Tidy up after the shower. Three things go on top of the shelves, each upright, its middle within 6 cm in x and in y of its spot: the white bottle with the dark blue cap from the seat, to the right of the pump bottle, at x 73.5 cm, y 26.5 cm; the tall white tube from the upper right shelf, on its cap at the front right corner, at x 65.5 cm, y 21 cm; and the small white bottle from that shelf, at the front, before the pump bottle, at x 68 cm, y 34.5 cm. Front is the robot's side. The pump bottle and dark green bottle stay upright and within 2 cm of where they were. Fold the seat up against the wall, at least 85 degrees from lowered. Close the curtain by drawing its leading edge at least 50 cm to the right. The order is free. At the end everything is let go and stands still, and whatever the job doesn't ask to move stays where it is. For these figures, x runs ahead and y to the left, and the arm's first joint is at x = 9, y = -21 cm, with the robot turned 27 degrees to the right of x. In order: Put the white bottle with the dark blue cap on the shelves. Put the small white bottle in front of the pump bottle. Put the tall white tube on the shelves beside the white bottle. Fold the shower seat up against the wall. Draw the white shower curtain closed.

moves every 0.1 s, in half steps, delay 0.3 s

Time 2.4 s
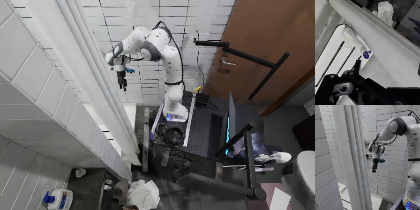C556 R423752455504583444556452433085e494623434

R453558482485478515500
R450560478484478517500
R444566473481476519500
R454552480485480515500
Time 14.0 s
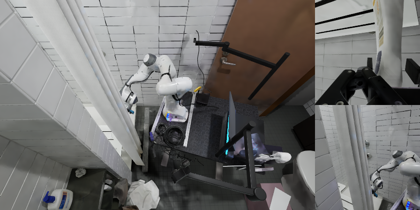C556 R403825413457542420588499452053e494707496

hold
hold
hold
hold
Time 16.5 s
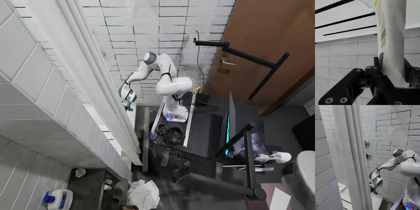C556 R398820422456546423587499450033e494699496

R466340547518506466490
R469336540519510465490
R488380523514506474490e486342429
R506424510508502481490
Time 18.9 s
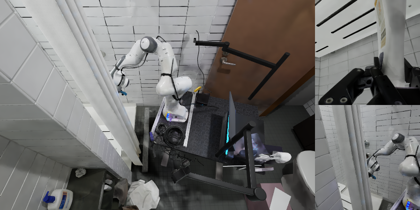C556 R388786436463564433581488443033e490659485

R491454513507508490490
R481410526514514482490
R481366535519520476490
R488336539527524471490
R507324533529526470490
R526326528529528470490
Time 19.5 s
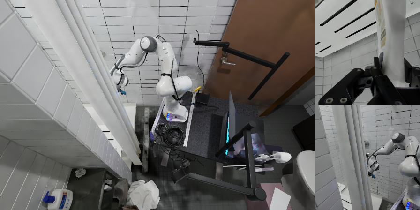C556 R384780439461566435578486439033e491653480

R546330524528532472490
R558338524527534476490
R571342524524536481490
R580346524524538485490
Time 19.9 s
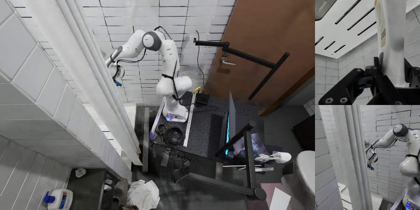C556 R380754443461574446569485429033e497634462

R591352521522538489490
R598354520523538492490
R606358513522538496490
R612354512521540500490e623530235
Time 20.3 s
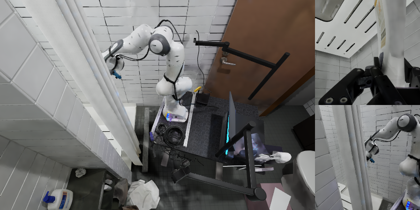C556 R385730443457578455558486419033e507620434

R614354502518538505490e638554263
R590394501513530505490
R590396493510528510490
R597398488506528510490
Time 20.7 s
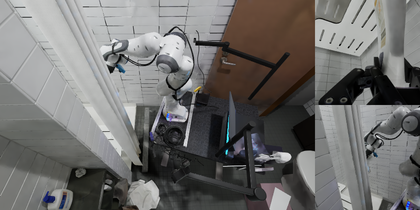C556 R397710443452581466546490412033e520618402

R608386485504528514490
R618376479503528515490
R623374473504528518490
R631380468503526515490e637634396
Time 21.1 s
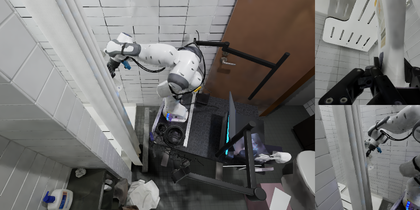C556 R408695441445579472539495408033e535626382

R634388465504524514490e628640412
R636394461502520513490
R633398458501518514490
R630404451501514512490
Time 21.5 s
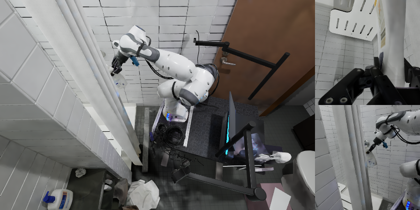C556 R424676435437574476532498405033e551640368

R626406447499514511490
R614412434498510508490
R605412422499508506490
R581424421498506504490e562576506
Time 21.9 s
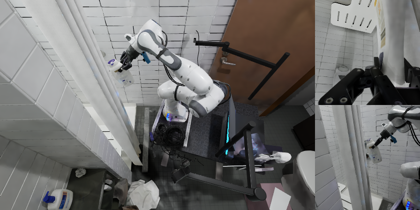C556 R441660426431569478531500405033e564657361

R563436425499504502490e555556516
R549446429497504501490
R536460453
R529464454496506498490
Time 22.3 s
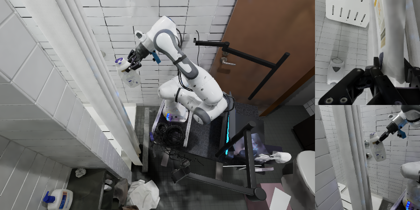C556 R454649412430567476533501406033e572669359

R525464450497504496490e526510519
R522462437497504496490e529508522
R517466448496504498490
R516468440496504498490
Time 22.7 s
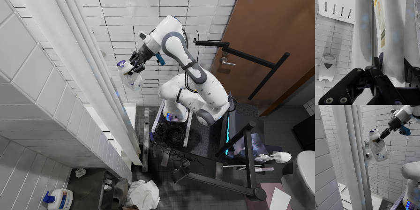C556 R459645402431567473536501407033e578674361

R514470435496504498490
R512470422496504498490
R508474438496506500490e522508518
R505476435496506500490e526510523
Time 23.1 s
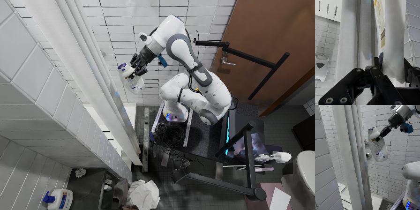C556 R461642391433568471540500408033e581676364

R506480429495506502490
R507478420492504502490
R501478439494506503490e527508526
R499482438495508504490e527508526
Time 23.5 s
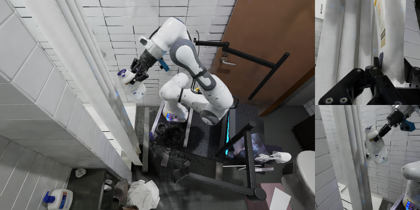C556 R463641379435570469543500410033e584678366

R495484434495510504490
R492486421493508505490
R492484439494510506490e523504528
R485488440494512508490e525506529
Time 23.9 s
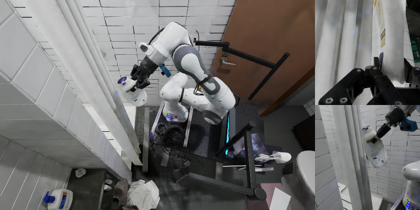C556 R465641367437570468545499411033e587680369

R482494436494512508490
R481498424492510507490
R482492440492512507490e522496532
R476496442493514510490e522494532
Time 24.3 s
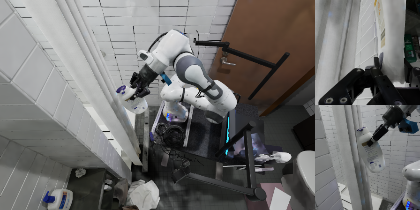C556 R465643355437570467545499411033e590681372

R475500437493514510490
R475506428491512509490
R474500443492510507490e517478532
R468502445491512509490e515476531
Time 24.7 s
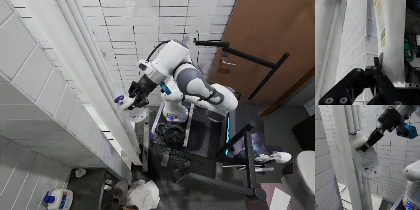C556 R464646344435569468544500410033e593683375

R468506437491512509490
R468514428489512508490
R470506441489512508490e508464527
R466508441491514509490e507464524
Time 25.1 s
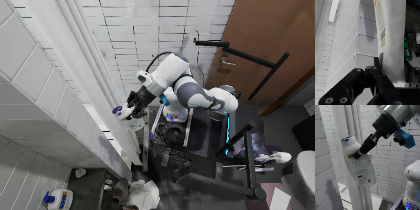C556 R462651333433568469542501409033e595683378

R468512437489512508490
R468518428489512508490
R471508444489510508490e499460515
R466510441490512510490e495462509
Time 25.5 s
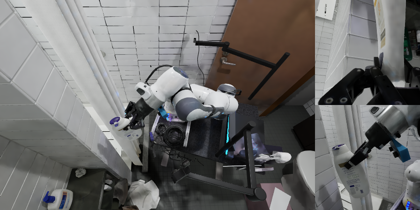C556 R459657323431566471539501408033e596683380

R465514438490512510490
R464522431490512510490
R467512444490512510490
R463514442489512512490e486472488
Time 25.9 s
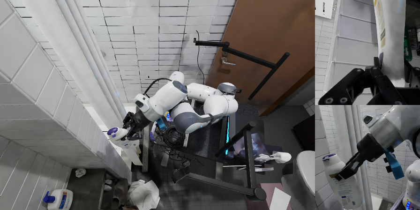C556 R456664314428564472536501407033e596681380

R457514441488514514490e482474483
R452522433488514514490
R458512446490512510490
R451512447489512512490
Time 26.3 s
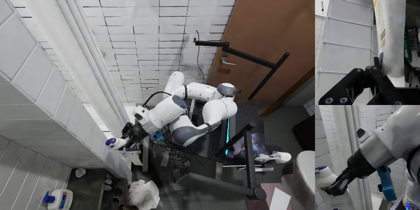C556 R453672306425561474533501406033e595681379

R446512444490514515490e469486461
R443520438489514517490e463490455
R451512447491512513490
R446512449491512513490
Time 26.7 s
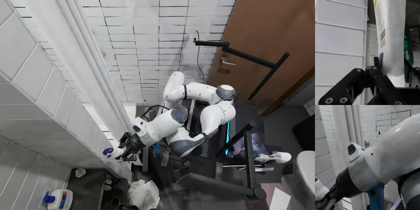C556 R448680298422559477529501404033e593681375

R439510449490512515490
R432514445492514516490e451498447
R441506453492512516490e455492456
R434504454492512516490
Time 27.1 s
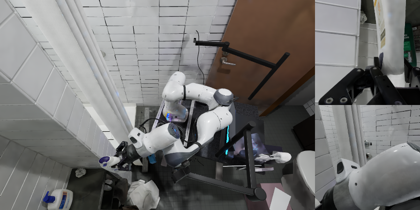C556 R443688291420556480524500403033e588683369

R431504452492512514490
R423506450492512514490
R432496457492512514490e445496455
R424494460493512517490e439498454
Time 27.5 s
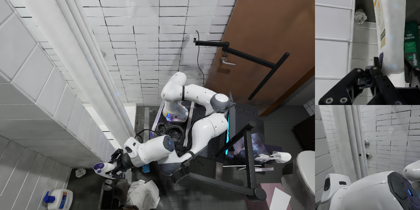C556 R435696286417553484519501402033e582684363

R419496461493512517490
R414500457492512516490
R426492461492508514490
R419488466493508517490e431502459
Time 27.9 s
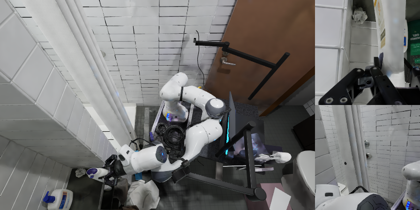C556 R425701282415551490513502401033e575686356

R413488467495510518490e428504461
R406494468495510518490
R424488469494508515490
R423488470494506515490
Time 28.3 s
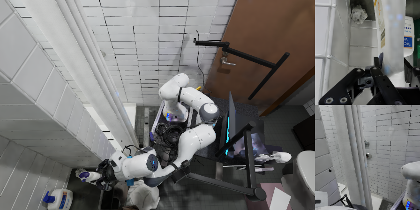C556 R415706280413549494508502400033e566687351

R426488472494506515490e434506474
R431490472496504516490e437504478
R442486473494502515490
R452486475494500515490
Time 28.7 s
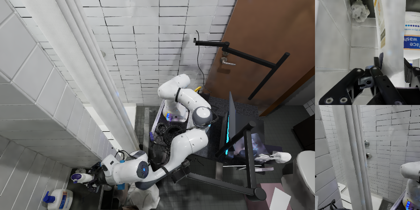C556 R404711279413549499503502400033e557688346

R461484475493500512490
R468484474493500512490e470496493
R475484475493500512490e476492494
R480488478494498511490
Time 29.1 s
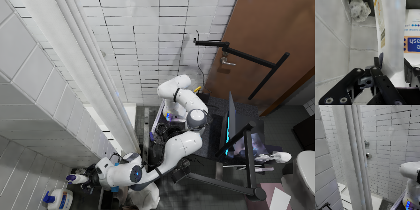C556 R397714278412547501500503400033e551689344

R484492480494498508490
R488494480494498506490
R490496481494498506490
R492502482495498504490e488482498
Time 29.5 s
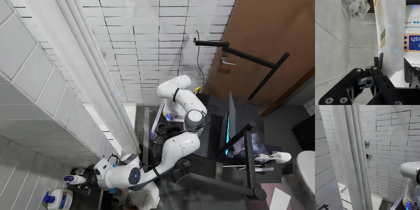C556 R395714278410544501500503400033e549690343

R492506482494498503490e488480498
R492508482494498503490
R493512483493498501490
R495512484493498501490
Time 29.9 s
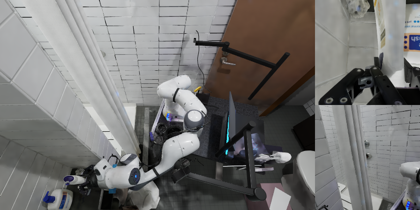C556 R394714277410543502500503400033e548690343

R495510484494498499490
R497512485494498499490
R497510485494498499490
R497510485494498499490
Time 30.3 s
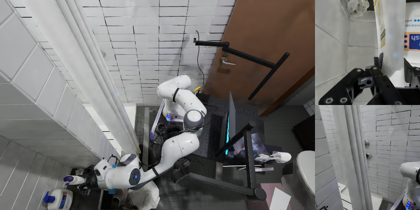C556 R394715277409542502499503400033e548690343

R497510485494498499490
R497512485496498500490
R497510485496498500490
R498506490494498499528
R499502497494498499528
R506500497494498499528
R510490494495496502520
R530474491494496503511
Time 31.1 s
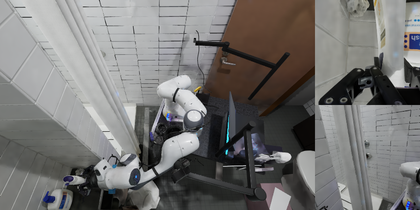C556 R394716278410543502499503400041e548690343

R551466489494496503500
R578464489494496503500e564462525
R594464493494498503500e578464532
R579466497494500503500
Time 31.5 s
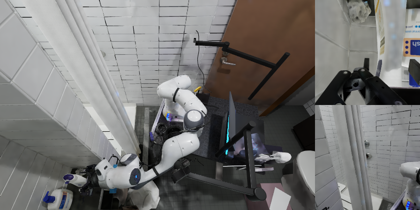C556 R396717278410544502500503400060e551689344

R574490501495502502508
R569510503495502502508
R553514503495504502506
R546532499495504504500
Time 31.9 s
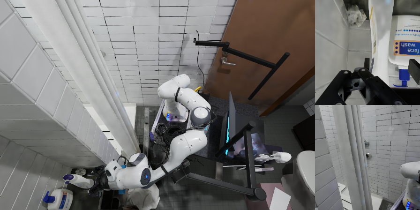C556 R409716276410544500501502400063e559687347

R540546497495504504500
R537556495497504505500e522520510
R538562493496504507500e520524509
R539564491496504507500
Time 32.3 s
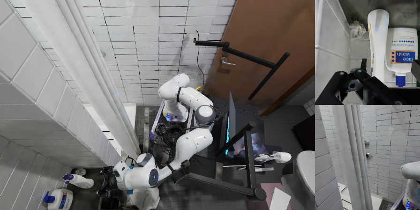C556 R417723276412547500501502400068e565688350

R538562488496504507500
R535564489496502507500
R532566492496502507500
R529566493496502507500e511526506
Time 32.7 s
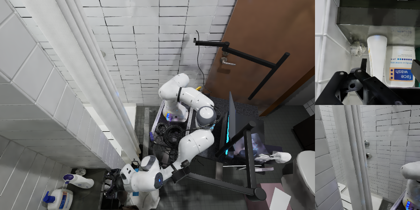C556 R424736276412548502499502400068e568691351

R523568494494502506500e505524503
R518570496494502506500
R514568494494500506500
R508570493494498506500
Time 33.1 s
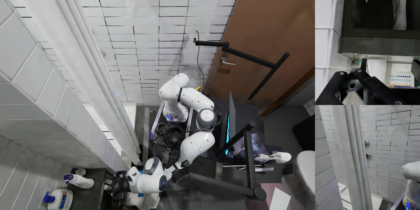C556 R429750277413549504497503400068e570696352

R505572491494496508500e493524496
R503574490492494507500e489522494
R500576491493494505500
R499574493491494504500
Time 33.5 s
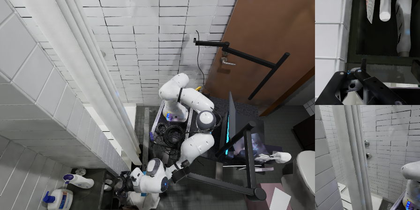C556 R432763279414550506495504400068e570699352

R498566490493496505500
R497546485493494505500e482514491
R495538479493494505500e481508490
R496532478493494505500
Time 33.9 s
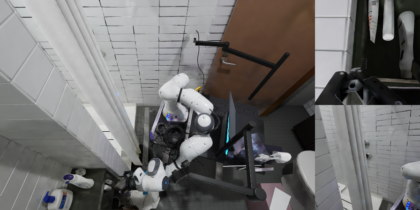C556 R433777283414551506495503400068e569703352

R496528478492496502500
R497522476492494502500e481496490
R498518474492494502500e481494490
R498516474492494502500
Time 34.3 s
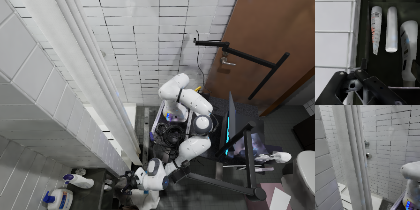C556 R433784284414551507495504400068e568705352

R498510474493494501500
R501508473491494500500
R501508473493494501500
R500512475493496501500e482486488
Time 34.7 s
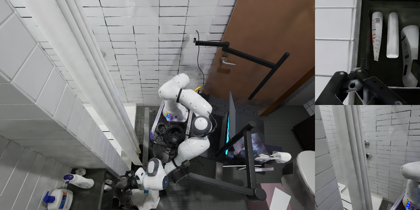C556 R433788285414550506495504400068e567705351

R500508475493496501500e483484489
R498504474491496500500
R501498473491496500500
R503494472492494498500
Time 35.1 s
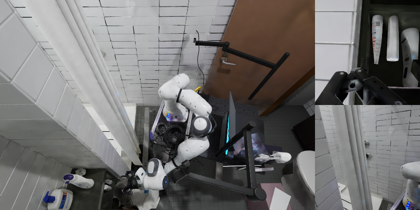C556 R433790285413549506495504400068e566706351

R504494471492494498500
R503494472492494498500
R502494479494496499500
R502496488
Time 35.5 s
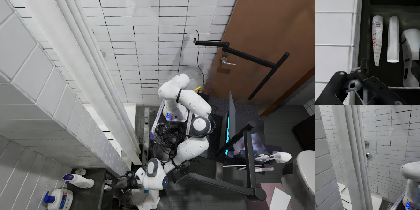C556 R433790284413549505496503400068e565705350

R501500494
hold
hold
hold
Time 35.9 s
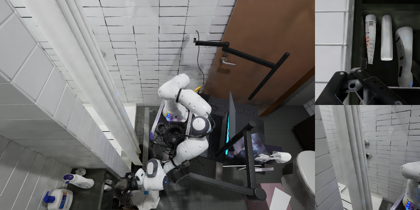C556 R433789281413550502497500400068e564704350

hold
hold
hold
hold
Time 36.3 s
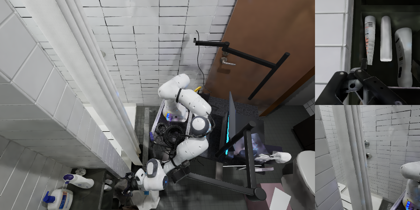C556 R433790281414550502497500400068e564704349

R488502498501500503494
R475508496499498506494
R448518491501494512481
R424528485500490518486
R423528484500490521489
R413528481500490521489e439576490
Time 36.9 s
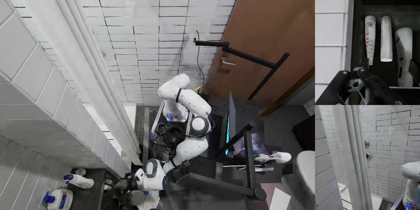C556 R432790281413550502498500400060e562705349

R413524476500490521492e435568490
R434514476500492516494
R435508477498494512500
R443504479500494509500
